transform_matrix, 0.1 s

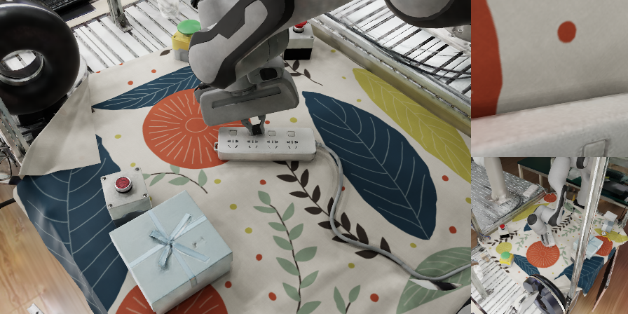R 560 -9 44, -46 -1 -89, -60 -73 32, 0. Camera 137 413 712, 47 -40 -79, -64 -77 2
matrix: 0.653 -0.602 -0.459 0.560 -0.683 -0.730 -0.014 -0.009 -0.326 0.323 -0.888 0.044; gripper: 0.000

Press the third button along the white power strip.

matrix: 0.652 -0.604 -0.459 0.572 -0.684 -0.729 -0.012 0.006 -0.327 0.322 -0.889 0.055
